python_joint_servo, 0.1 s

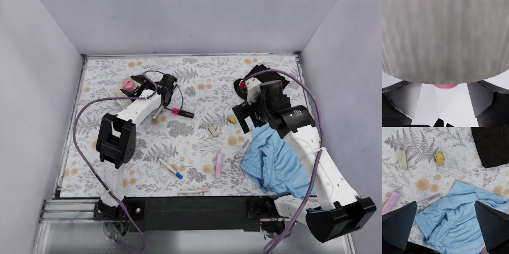R joints 16 80 76 -51 -2 -15, 319 -215 191, 54 18 -82, 49 -86 13, 93. L joints -24 130 101 -46 -67 106, 498 274 141, 45 81 -38, -87 50 1, 70. Camera 4 9 896, 37 0 -93, -1 -100 -1
right.servo_j([0.283, 1.395, 1.320, -0.897, -0.034, -0.256])
right.gripper.move(0.093)
left.servo_j([-0.415, 2.267, 1.756, -0.811, -1.169, 1.858])
left.gripper.move(0.070)

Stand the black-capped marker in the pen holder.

left.servo_j([-0.420, 2.261, 1.759, -0.824, -1.151, 1.843])
left.gripper.move(0.071)
